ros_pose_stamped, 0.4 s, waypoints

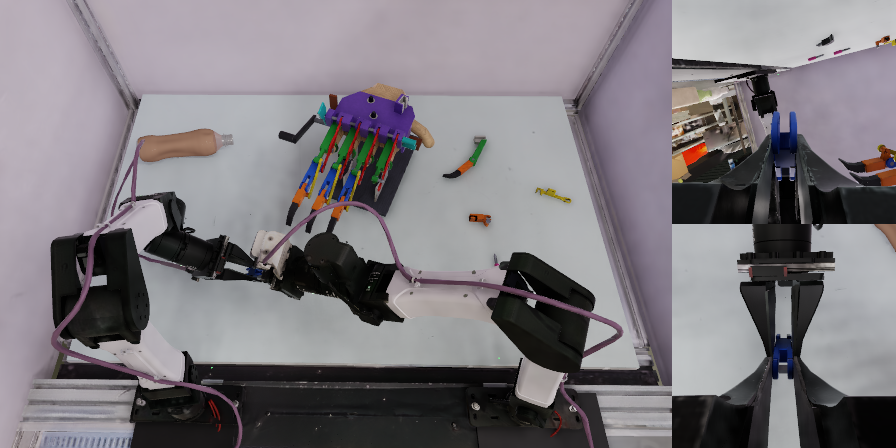R 204 165 146, 30 90 -32, 95 -25 20, 16. L 220 191 105, -6 -76 -64, 94 -25 21, 16. Camera -174 18 958, 51 2 -86, 2 -100 -1
right_pose: {position: {x: 0.2042, y: 0.1654, z: 0.1457}, orientation: {x: -0.607, y: -0.540, z: -0.507, w: 0.289}}
right_gripper: {position: 0.0156}
left_pose: {position: {x: 0.2199, y: 0.1911, z: 0.1055}, orientation: {x: 0.745, y: 0.515, z: -0.269, w: 0.328}}
left_gripper: {position: 0.0156}

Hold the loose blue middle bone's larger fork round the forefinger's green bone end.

right_pose: {position: {x: 0.2049, y: 0.1645, z: 0.1453}, orientation: {x: -0.608, y: -0.540, z: -0.507, w: 0.284}}
right_gripper: {position: 0.0000}
left_pose: {position: {x: 0.2199, y: 0.1910, z: 0.1056}, orientation: {x: 0.745, y: 0.515, z: -0.269, w: 0.328}}
left_gripper: {position: 0.0291}
